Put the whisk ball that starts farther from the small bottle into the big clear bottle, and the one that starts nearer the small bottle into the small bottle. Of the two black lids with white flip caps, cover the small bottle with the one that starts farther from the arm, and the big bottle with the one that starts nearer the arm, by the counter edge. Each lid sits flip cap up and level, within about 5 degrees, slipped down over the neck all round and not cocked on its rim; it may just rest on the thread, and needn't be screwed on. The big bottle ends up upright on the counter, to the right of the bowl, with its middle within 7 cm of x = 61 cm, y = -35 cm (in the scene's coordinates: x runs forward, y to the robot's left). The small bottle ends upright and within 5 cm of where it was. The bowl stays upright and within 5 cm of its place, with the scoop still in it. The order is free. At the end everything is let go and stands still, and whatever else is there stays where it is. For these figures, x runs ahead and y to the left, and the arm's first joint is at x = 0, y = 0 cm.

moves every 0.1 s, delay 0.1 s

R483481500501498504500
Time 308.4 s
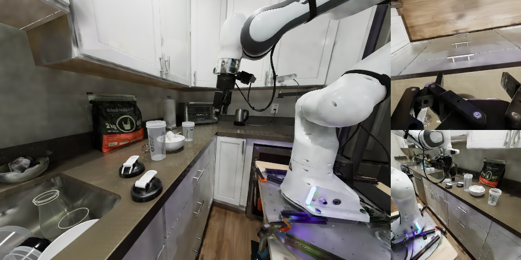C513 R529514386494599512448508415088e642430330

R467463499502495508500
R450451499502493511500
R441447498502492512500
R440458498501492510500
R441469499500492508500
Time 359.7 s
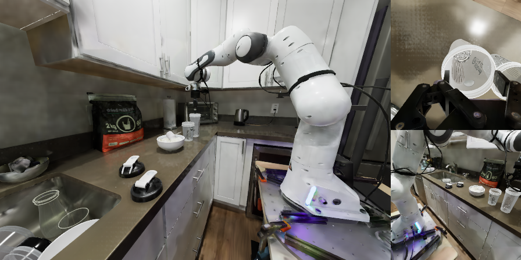C513 R501520496500600499497499400070e567443397

R500501502
R500501502
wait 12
R499499501
hold
R498490500
R498482498500502501500
R493476486500505500500
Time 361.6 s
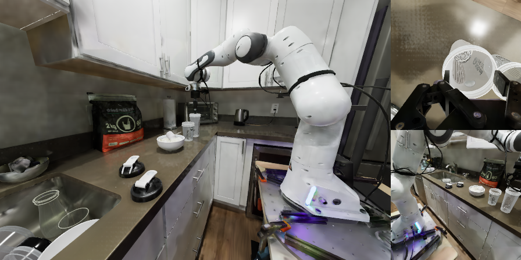C513 R501520497500600500496500400070e567442396

R490474473499509500500
R487478459498511499500
R486482450498512499500
R489487445498512499500
R492494443498513499500
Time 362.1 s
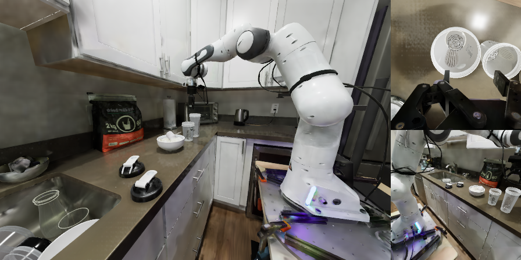C513 R493513490499600502485502401070e566440393

R494498442498513499500
R495500445498513499500
R494502445499513500500
R493503446499513500500
R494504446499513500500
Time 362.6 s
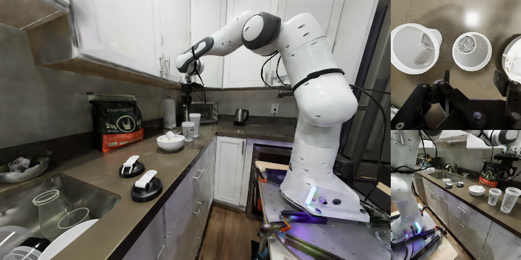C513 R485512472500600500469501405070e567435384

R493505446499513500500
R493505446500513500500
R494506448500513500500
R494506448500513500500
R494507448499513501500
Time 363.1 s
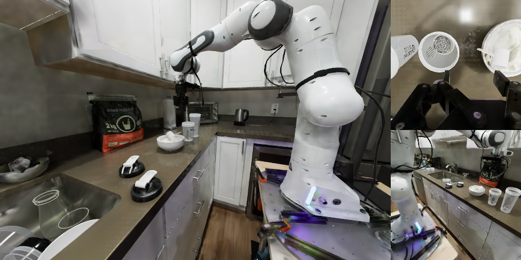C513 R477515456501600500453501412070e567431378

R495507449499513501500
R495507449499513500500
R495508449500513500500
R494507450500513500500
R494508450500513500500
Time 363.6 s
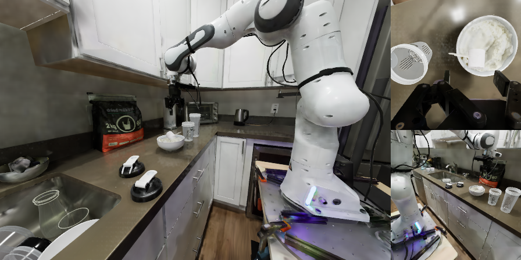C513 R470518439500600500439500421070e568429372

R494508451500514500500
R495508453500513500500
R495509453500513500500
R495509453500513500500
R495509454500513500500
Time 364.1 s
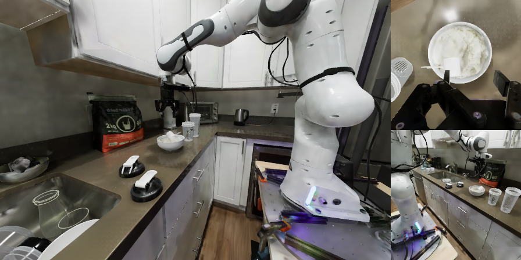C513 R462522422500600500427500432070e567429368

R495509453500513500500
R494509454500514500500
R494509455500513500500
R494510455500513500500
R493511456499513499500
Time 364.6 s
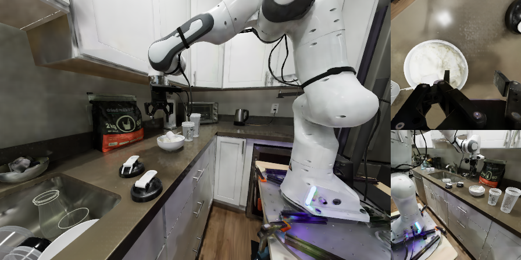C513 R455525406500600500416500445070e565429364

R492512457499513499500
R490514458500514499500
R489516458500514499500
R488516459500513499500
R487516459500513499500
